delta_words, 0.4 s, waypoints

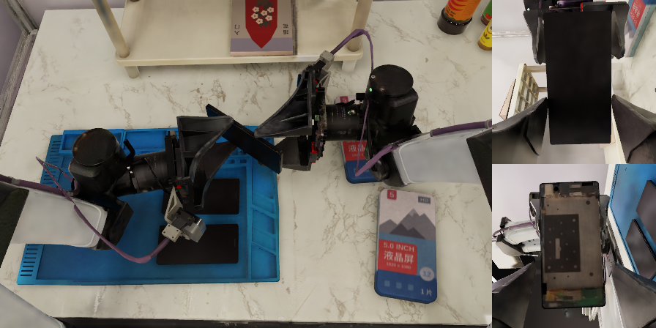R 0 545 309, -100 1 3, 1 100 -1, 85. L -59 545 319, 99 0 17, -1 100 0, 69. Camera 701, -5 89 45, 100 5 0

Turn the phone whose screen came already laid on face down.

R left 1 down 1 away 1 cw 1 open 1 L right 0 tipnear 1 close 14
